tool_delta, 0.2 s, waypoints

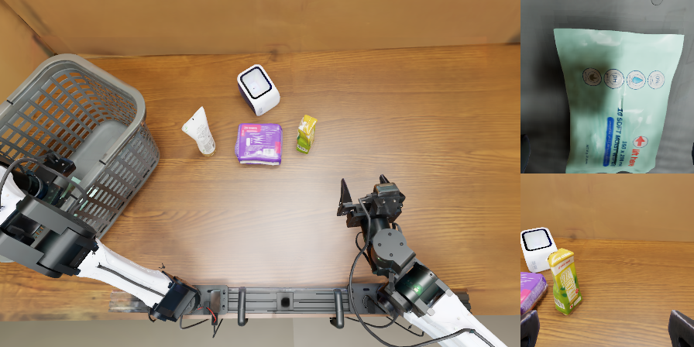R 202 701 221, -10 17 98, 99 0 10, 84. L -561 816 222, 2 100 5, 89 1 -45, 100. Camera 899, -4 94 33, 100 4 0

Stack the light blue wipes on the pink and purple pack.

R500500500500500500501 L498507521497499501501
